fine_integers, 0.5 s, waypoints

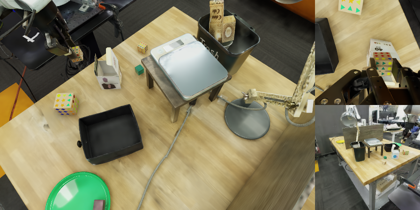R 422 -185 199, 11 13 -99, -81 59 -1, 29. Camera 852 -312 618, -30 34 -89, 75 66 0
42205,-18529,19947,-13563,26611,941,2914

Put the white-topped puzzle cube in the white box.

42453,-12708,19080,-11771,27047,1240,19
